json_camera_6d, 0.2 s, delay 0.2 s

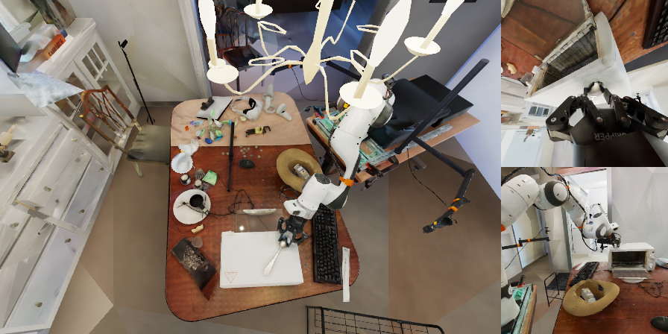R 154 336 942, -38 85 36, 82 49 -30, 44. Camera 1195, 0 -55 -84
{"arm": {"position": [0.154, 0.336, 0.942], "rotation": [0.433, -0.180, 0.883, 0.817, 0.493, -0.299], "gripper": 0.044}}

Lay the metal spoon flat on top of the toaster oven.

{"arm": {"position": [0.158, 0.341, 0.949], "rotation": [0.429, -0.188, 0.883, 0.821, 0.489, -0.295], "gripper": 0.004}}
